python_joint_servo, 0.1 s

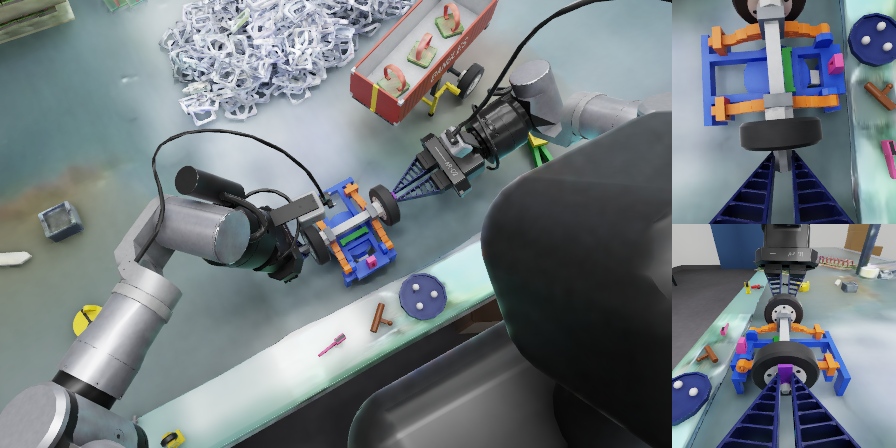R joints -47 -45 64 -41 -159 78 141, 362 -119 95, -3 97 -24, 100 4 2, 13. L joints -53 52 -56 -95 85 62 136, 355 74 82, -5 -49 -87, -100 4 3, 17. Camera 92 151 918, 31 -17 -94, -48 -88 0
right.servo_j([-0.815, -0.790, 1.121, -0.719, -2.777, 1.368, 2.469])
right.gripper.move(0.013)
left.servo_j([-0.917, 0.909, -0.974, -1.660, 1.477, 1.077, 2.376])
left.gripper.move(0.017)

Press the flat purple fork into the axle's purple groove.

right.servo_j([-0.815, -0.791, 1.121, -0.720, -2.777, 1.366, 2.471])
right.gripper.move(0.000)
left.gripper.move(0.000)
